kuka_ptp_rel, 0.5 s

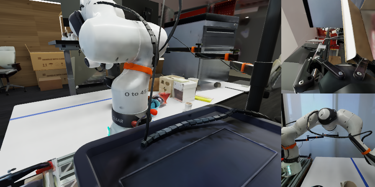R joints 3 59 -25 -69 -95 122 43, 796 -386 297, 29 -95 7, 1 -7 -100, 89. Camera -372 213 376, 79 -54 -31, -56 -83 0

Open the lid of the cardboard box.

PTP_REL {A1 -7.02, A2 5.57, A3 -1.13, A4 13.34, A5 -7.54, A6 13.63, A7 3.25}
GRIP(88.6)
